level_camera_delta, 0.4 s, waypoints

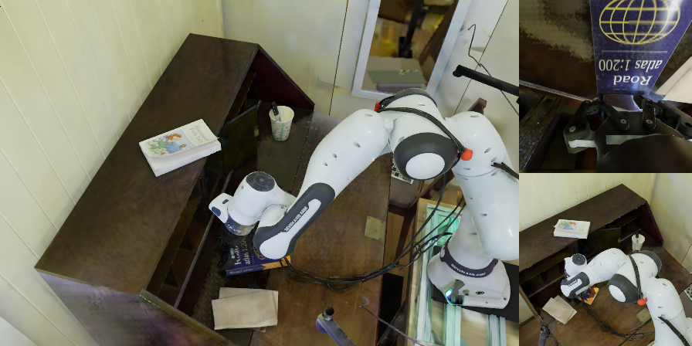R -121 1124 616, -38 92 -7, 18 0 -98, 71. Camera 1137, 0 77 64, 100 0 0

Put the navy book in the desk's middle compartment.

R535498513502511488499
